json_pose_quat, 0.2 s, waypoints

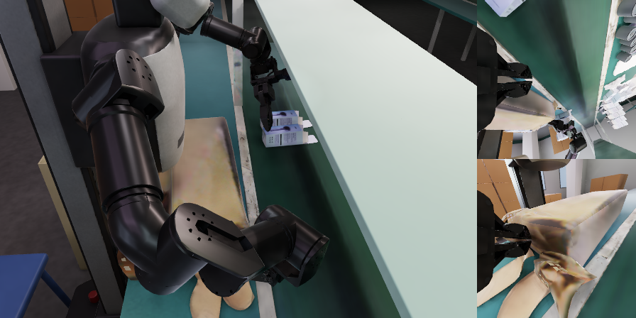R 148 -200 83, -58 59 -57, 36 -44 -82, 2. L 362 302 149, 1 -78 -62, -47 -55 69, 3. Camera 181 -809 818, 6 81 -58, 100 -7 0
{"right": {"position": [0.148, -0.200, 0.083], "rotation": [0.426, -0.827, -0.316, 0.187], "gripper": 0.002}, "left": {"position": [0.362, 0.302, 0.149], "rotation": [0.421, 0.873, -0.219, 0.109], "gripper": 0.003}}

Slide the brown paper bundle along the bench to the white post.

{"right": {"position": [0.151, -0.202, 0.077], "rotation": [0.445, -0.808, -0.343, 0.179]}, "left": {"position": [0.361, 0.302, 0.149], "rotation": [0.422, 0.873, -0.218, 0.109]}}
